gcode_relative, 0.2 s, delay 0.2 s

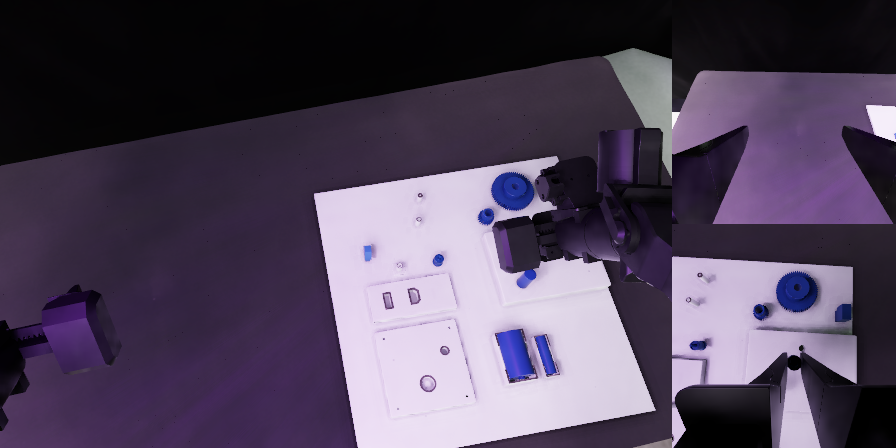R 381 -330 84, 42 1 -91, 1 -100 0, 9. L 352 245 267, 74 -2 -68, 0 -100 3, 86. Camera 157 -4 754, 40 -8 -91, -21 -98 -1

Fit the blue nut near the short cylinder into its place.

T1 G91 G1 X-31.2 Y44.8 Z0.4 A0.1 B-0.1 C-0.1 S0.0
